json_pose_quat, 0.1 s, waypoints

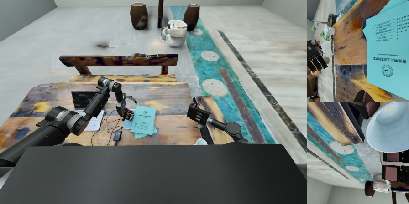R 522 -416 125, 15 14 -98, 98 14 17, 50, tips -32 90 161, -13 155 181, -30 166 147, -32 181 117. L 579 166 176, 73 -39 -56, 64 9 77, 117, tips -33 -92 164, 54 -218 212, 49 -244 186, 48 -262 154. Base. Camera 112 2 963, 55 0 -84, -1 -100 0
{"right": {"position": [0.522, -0.416, 0.125], "rotation": [0.011, 0.649, 0.754, 0.103], "gripper": 0.050, "thumb": [-0.032, 0.090, 0.161], "index": [-0.013, 0.155, 0.181], "middle": [-0.030, 0.166, 0.147], "ring": [-0.032, 0.181, 0.117]}, "left": {"position": [0.579, 0.166, 0.176], "rotation": [0.441, 0.658, 0.590, 0.157], "gripper": 0.117, "thumb": [-0.033, -0.092, 0.164], "index": [0.054, -0.218, 0.212], "middle": [0.049, -0.244, 0.186], "ring": [0.048, -0.262, 0.154]}, "base": [0.000, 0.000, 0.000]}

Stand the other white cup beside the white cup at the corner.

{"right": {"position": [0.488, -0.398, 0.165], "rotation": [0.012, 0.647, 0.755, 0.105], "gripper": 0.049, "thumb": [-0.031, 0.090, 0.161], "index": [-0.012, 0.155, 0.180], "ring": [-0.031, 0.181, 0.117]}, "left": {"position": [0.580, 0.166, 0.176], "thumb": [-0.034, -0.091, 0.164], "ring": [0.047, -0.262, 0.154]}, "base": [0.000, 0.000, -0.001]}
